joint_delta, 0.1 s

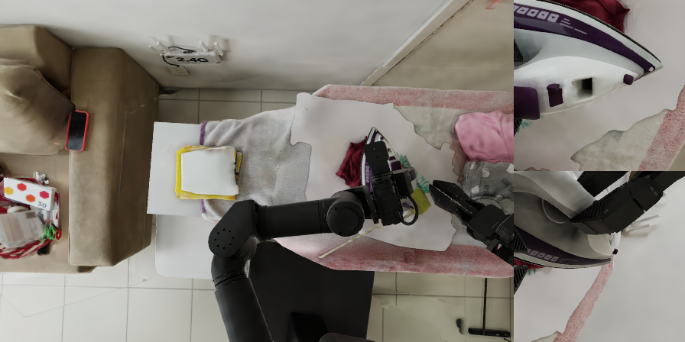R joints -7 -62 2 -132 -61 52 15, 471 -163 193, 52 62 -58, 77 -64 1, 11. L joints -68 31 -68 -109 152 -7 78, 488 -48 188, 25 -37 -89, 35 -82 44, 46. Camera 401 325 1089, 4 0 -100, 16 -99 0

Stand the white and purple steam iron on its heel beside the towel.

R676495371452502451485514 L479530459417425471488455
